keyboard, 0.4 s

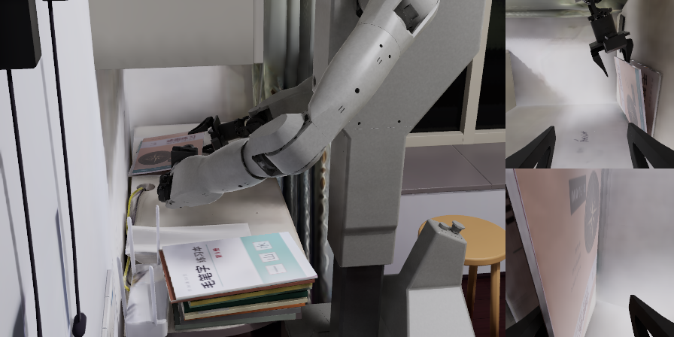R -181 862 2160, -94 34 11, -34 -94 -1, 62. L -170 785 1850, 12 1 99, -2 100 0, 59. Camera 924, 0 40 91, 100 0 0

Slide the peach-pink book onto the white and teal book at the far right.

R> a5 w2 l5 z28
